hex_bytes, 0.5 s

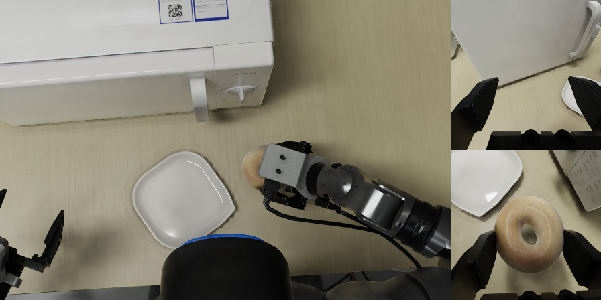R 73 888 117, -59 77 24, 29 -7 95, 64. L -269 775 49, 32 26 91, 94 1 -33, 82. Camera 959, 0 99 16, 100 0 0

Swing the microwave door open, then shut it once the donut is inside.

80180880480080080075C800800800800800800000
